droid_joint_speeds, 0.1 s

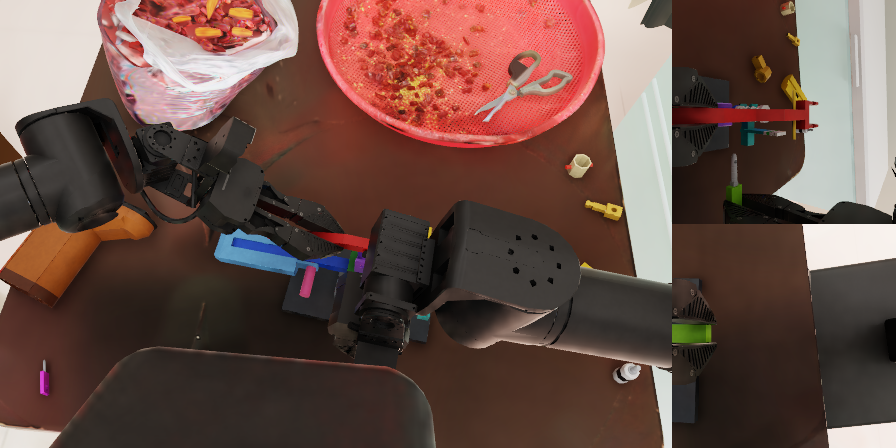R joints -57 -46 72 -138 22 6 104, 253 -66 127, 0 0 -100, 12 99 0, 18. L joints -69 54 -87 -104 51 9 -45, 384 -12 149, -12 -86 -50, -99 14 0, 14. Camera 73 -45 819, 45 4 -89, 9 -100 0

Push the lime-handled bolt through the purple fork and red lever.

[-0.45, 0.04, 0.38, 0.13, -0.17, 0.16, -0.23, 0.97, 0.00, 0.00, 0.00, 0.00, 0.00, 0.00, 0.00, 0.98]
